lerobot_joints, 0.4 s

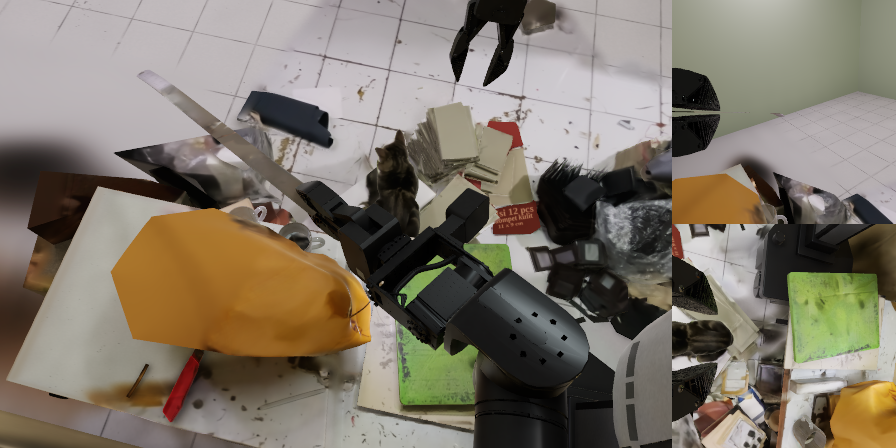R joints 7 -100 13 -65 -44 -40 84, 342 -543 308, 5 48 -87, 99 7 10, 49. L joints 69 163 79 -111 21 54 -9, 578 -166 476, 74 -56 -38, -26 29 -92, 2. Camera 481 103 1050, 7 -38 -92, -98 -19 0
{"right_j1.pos": 7.3, "right_j2.pos": -100.2, "right_j3.pos": 12.9, "right_j4.pos": -64.7, "right_j5.pos": -44.2, "right_j6.pos": -40.3, "right_j7.pos": 84.4, "right_grip.pos": 53, "left_j1.pos": 69.2, "left_j2.pos": 163.0, "left_j3.pos": 78.9, "left_j4.pos": -110.7, "left_j5.pos": 21.0, "left_j6.pos": 53.6, "left_j7.pos": -8.9, "left_grip.pos": 2}

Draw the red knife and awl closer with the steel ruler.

{"right_j1.pos": 9.2, "right_j2.pos": -101.9, "right_j3.pos": 13.6, "right_j4.pos": -64.3, "right_j5.pos": -45.8, "right_j6.pos": -41.6, "right_j7.pos": 83.1, "right_grip.pos": 54, "left_j1.pos": 66.2, "left_j2.pos": 163.4, "left_j3.pos": 80.5, "left_j4.pos": -110.9, "left_j5.pos": 24.4, "left_j6.pos": 63.1, "left_j7.pos": -11.8, "left_grip.pos": 0}
